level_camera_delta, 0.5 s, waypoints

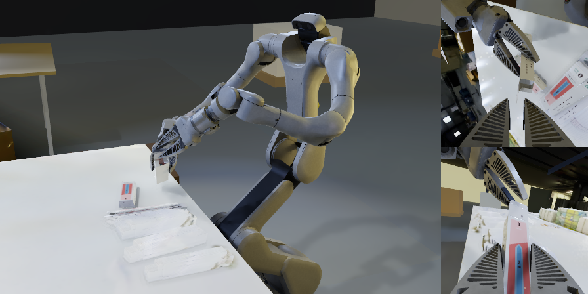R -212 699 1695, 0 11 -99, -99 -15 -2, 54. L -201 610 1632, -73 62 28, 39 72 -57, 25. Base. Camera 816, 0 34 94, 100 0 0

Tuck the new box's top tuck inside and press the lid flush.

R499500500500500500490 L497500497499500500475 B500500500
